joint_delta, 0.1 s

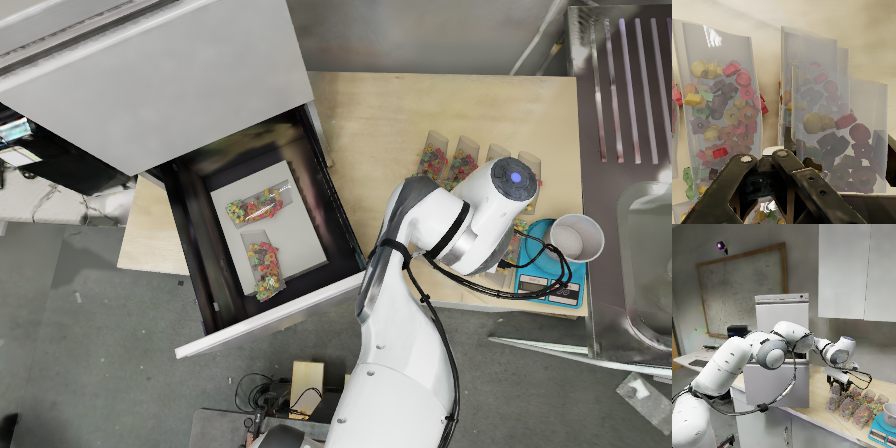R joints -35 42 6 -76 5 116 -18, 642 -339 112, 4 16 -99, 25 95 16, 60. Camera 438 -208 952, 24 12 -96, 3 -99 -11

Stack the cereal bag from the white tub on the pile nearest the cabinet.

R503470493439495537514499
